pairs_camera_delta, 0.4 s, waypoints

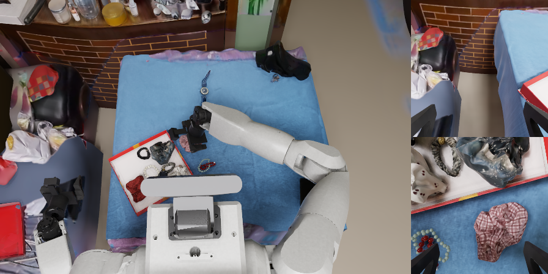R -61 20 1373, -28 47 84, -27 -87 40, 84. L -508 156 1247, -3 -68 74, 100 -5 0, 89. Camera 1343, -2 -43 -90

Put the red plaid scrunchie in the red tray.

R: position x=+15 y=-19 z=+11 rotation rx=-0.3 ry=+3.9 rz=+8.1 grip=+1 | L: position x=+0 y=+0 z=+0 rotation rx=+0.0 ry=+0.1 rz=+0.0
